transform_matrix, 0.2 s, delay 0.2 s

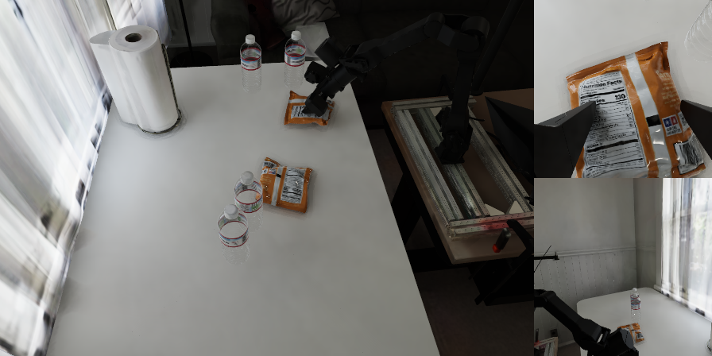R 367 -226 44, 49 -28 -83, -50 -86 0, 86. Camera 597 693 848, -6 -62 -78, -99 10 0
matrix: 0.714 -0.502 0.488 0.367 -0.417 -0.865 -0.280 -0.226 0.563 -0.004 -0.827 0.044; gripper: 0.086

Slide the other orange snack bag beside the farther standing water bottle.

matrix: 0.716 -0.498 0.489 0.353 -0.414 -0.867 -0.278 -0.216 0.563 -0.004 -0.827 0.125
